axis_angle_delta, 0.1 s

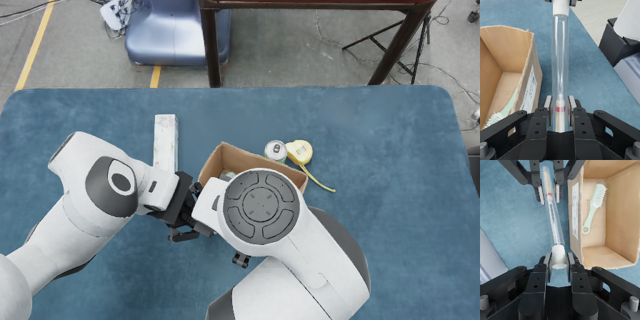R 365 -47 268, 10 -3 -99, 91 -40 11, 18. L 395 45 177, -20 -68 -71, -96 28 0, 19. Camera 257 -17 873, 39 0 -92, 3 -100 1

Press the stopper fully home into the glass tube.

right position: 0.0 0.3 0.0; rotation: 0.97 0.23 0.09 0.4; gripper: 0.0
left position: -0.3 -0.1 0.1; rotation: -0.71 0.25 -0.65 0.3; gripper: 0.0
